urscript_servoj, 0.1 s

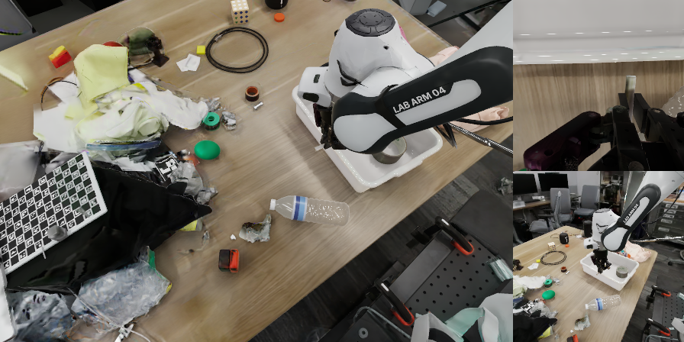R joints -1 18 2 -132 -4 151 -74, 530 17 153, 0 0 -100, -98 20 0, 8. Camera 310 406 826, 35 -28 -89, -62 -78 0
servoj([-0.0095, 0.3219, 0.0379, -2.2973, -0.0694, 2.6355, -1.2915])
rq_move(231)

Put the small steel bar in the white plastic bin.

servoj([-0.0781, 0.2738, 0.0329, -2.3568, -0.0597, 2.6494, -1.3887])
rq_move(255)
